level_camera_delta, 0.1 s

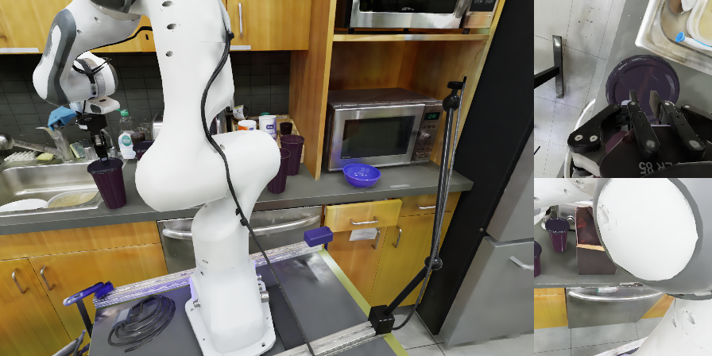R -523 395 847, 1 100 2, -48 -2 88, 24. Camera 710, 0 48 88, 100 0 0

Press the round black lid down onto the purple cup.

R513469501498499501499
